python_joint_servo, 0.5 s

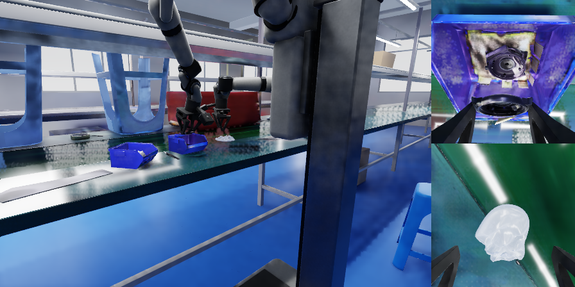R joints -28 20 -56 -102 -68 87 -99, 434 -66 70, 3 -1 -100, 88 -47 3, 87. L joints -72 53 -103 -108 -59 -5 -42, 365 165 83, 33 3 -94, -11 99 -1, 49. Camera -455 676 237, 76 -61 -21, -62 -78 0
right.servo_j([-0.484, 0.349, -0.979, -1.785, -1.187, 1.526, -1.724])
right.gripper.move(0.087)
left.servo_j([-1.261, 0.921, -1.797, -1.893, -1.035, -0.083, -0.729])
left.gripper.move(0.049)

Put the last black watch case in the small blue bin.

right.servo_j([-0.452, 0.348, -0.945, -1.766, -0.975, 1.530, -1.512])
right.gripper.move(0.088)
left.servo_j([-1.247, 0.913, -1.794, -1.893, -1.042, -0.068, -0.745])
left.gripper.move(0.039)
